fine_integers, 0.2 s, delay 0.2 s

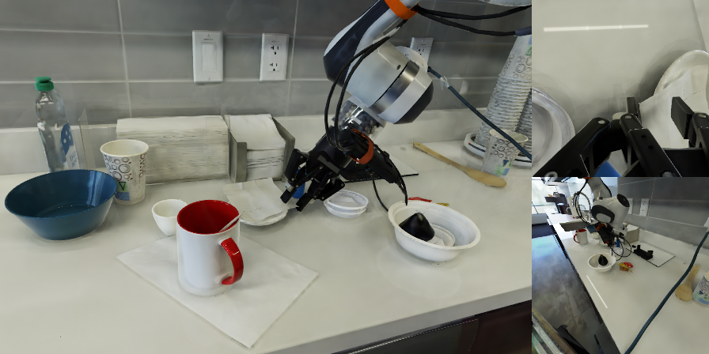R 639 33 33, 22 53 -82, 31 76 58, 34. Camera 213 495 401, 66 -60 -45, -64 -76 6
63851,3296,3336,5580,28285,8942,3402

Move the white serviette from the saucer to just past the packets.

63689,3158,3244,5728,28262,8909,3444
